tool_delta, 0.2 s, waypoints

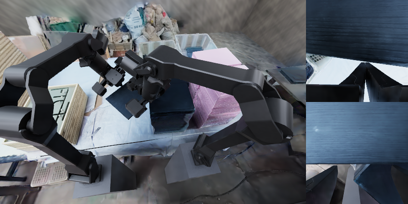R -24 409 290, -15 97 19, 67 -5 74, 60. L -158 409 403, 31 93 21, -61 36 -70, 0. Camera 766, 0 81 59, 100 0 0

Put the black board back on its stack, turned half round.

R498505496500503504501 L516489505500504505500
